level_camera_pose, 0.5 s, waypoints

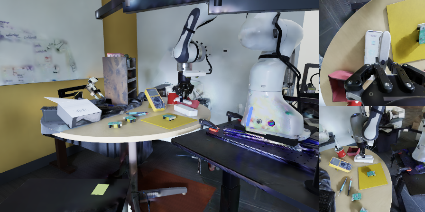R 143 217 1172, -1 100 1, -87 0 -49, 27. Camera 304, 0 21 98, 100 1 0
R536554543499600501413500451027

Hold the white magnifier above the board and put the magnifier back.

R523549508500600500411500454000
